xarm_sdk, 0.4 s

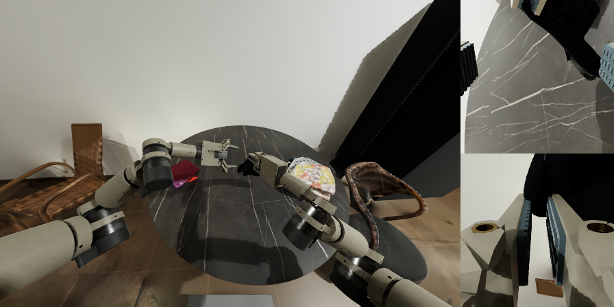R 604 -97 287, 89 36 -30, -34 6 -94, 8. L 594 -26 296, 49 -71 -51, -66 8 -75, 69. Base. Camera 167 -1 650, 79 0 -62, 0 -100 0
right.set_servo_cartesian([604.2, -96.6, 287.4, -107.7, 10.1, -71.3])
right.set_gripper_position(96)
left.set_servo_cartesian([593.9, -26.4, 296.2, -124.2, -25.6, -129.2])
left.set_gripper_position(773)
base.move(0.0, 0.0, 0.0)

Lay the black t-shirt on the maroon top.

right.set_gripper_position(0)
left.set_servo_cartesian([591.1, -31.2, 288.7, -130.1, -38.2, -118.0])
left.set_gripper_position(511)
